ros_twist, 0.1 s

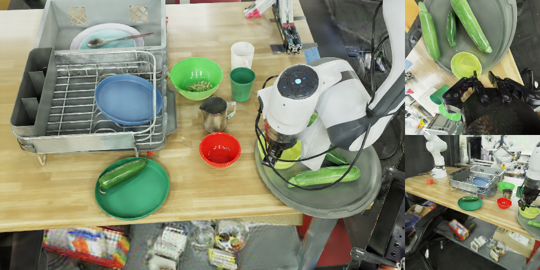R 462 18 88, 9 -25 -96, -2 97 -26, 38. Camera 285 673 941, 33 -56 -76, -86 -51 0

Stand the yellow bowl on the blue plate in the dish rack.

twist: {linear: {x: 0.008, y: -0.011, z: -0.067}, angular: {x: 0.00, y: 0.00, z: 0.00}}
gripper: {position: 0.038}
